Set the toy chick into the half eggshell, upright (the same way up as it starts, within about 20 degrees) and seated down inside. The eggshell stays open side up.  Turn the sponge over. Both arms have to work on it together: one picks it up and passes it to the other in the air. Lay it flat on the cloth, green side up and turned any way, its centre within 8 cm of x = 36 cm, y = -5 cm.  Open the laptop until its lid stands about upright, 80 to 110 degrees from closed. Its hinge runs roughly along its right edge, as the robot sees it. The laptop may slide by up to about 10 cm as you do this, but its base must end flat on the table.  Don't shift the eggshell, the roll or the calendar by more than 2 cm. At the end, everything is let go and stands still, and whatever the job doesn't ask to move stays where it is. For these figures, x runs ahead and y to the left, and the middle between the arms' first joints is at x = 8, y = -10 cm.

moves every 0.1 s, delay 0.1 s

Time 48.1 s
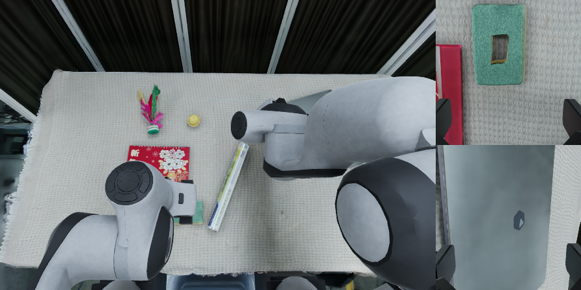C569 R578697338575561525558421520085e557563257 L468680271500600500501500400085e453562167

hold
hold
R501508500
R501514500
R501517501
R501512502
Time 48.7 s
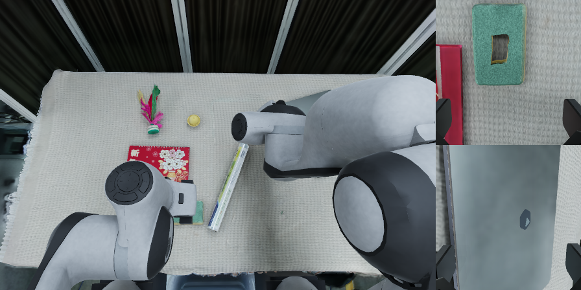C569 R579700338575561524558421520085e557564259 L468680271500600500501500400085e453562167

R501507502
R501507501
R500507501
R500507502
R500507502
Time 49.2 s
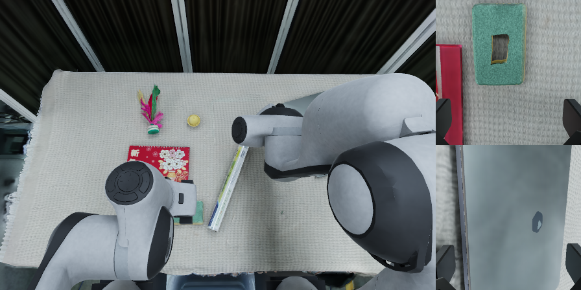C569 R579705338575561524558421520085e557567262 L468680271500600500501500400085e453562167

R501506502
R500504501
R500502501
hold
hold
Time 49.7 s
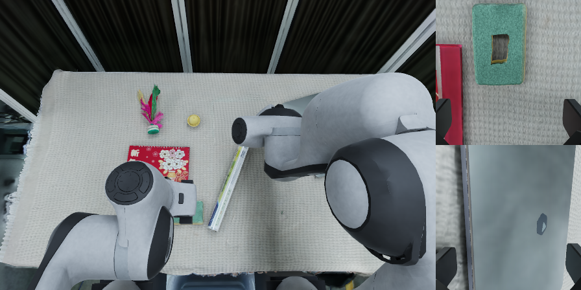C569 R579706338575561524558421520085e557568263 L468680271500600500501500400085e453562167

R499499501
R499497500
R502497501
R506497501
R509499502
R511500502
R511499503
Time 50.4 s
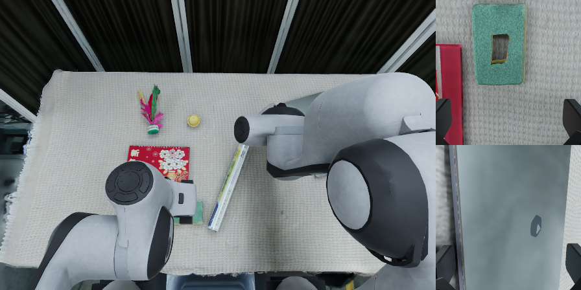C569 R581705339575561524558421520085e558567263 L468680271500600500501500400085e453562167

R511498504
R514495505
R516494505
R514491504
R512488503
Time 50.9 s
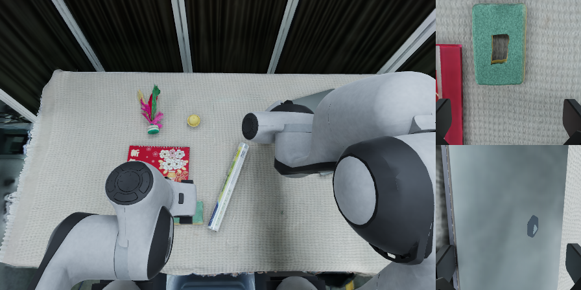C569 R586704341575562524558421520085e559567262 L468680271500600500501500400085e453562167

R509484503
R507483502
R506489499
R503494499
R502498499
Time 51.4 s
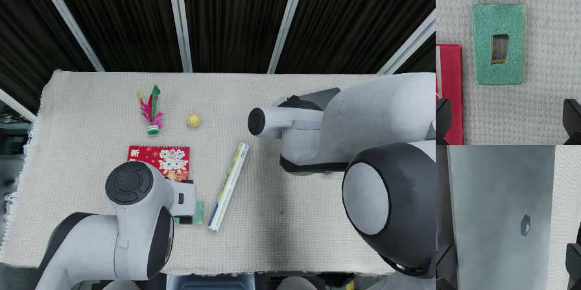C569 R589699342575562525558421520085e560565260 L468680271500600500501500400085e453562167

R502498499
R502498499
R502498499
R502498499
R501498500
R501498500
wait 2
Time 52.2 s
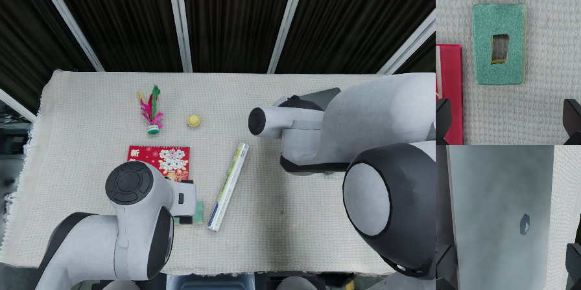C569 R590699342575561524558421520085e561564260 L468680271500600500501500400085e453562167

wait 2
R504505502501499500500
R508510504
R511498505
R510482505500499501500
R510462505
